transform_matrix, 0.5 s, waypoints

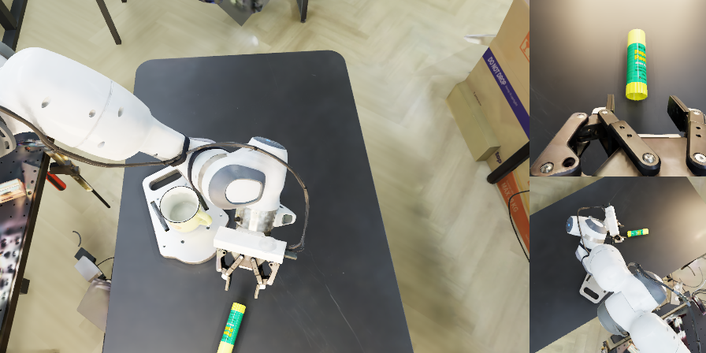R 652 -135 59, -22 -67 -71, -95 31 0, 60. Camera 691 -291 907, 3 46 -89, 100 -7 0
matrix: -0.218 -0.951 -0.220 0.652 -0.672 0.310 -0.672 -0.135 0.708 0.001 -0.707 0.059; gripper: 0.060

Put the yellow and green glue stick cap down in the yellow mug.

matrix: -0.243 -0.937 -0.252 0.639 -0.666 0.350 -0.659 -0.170 0.705 0.008 -0.709 0.018
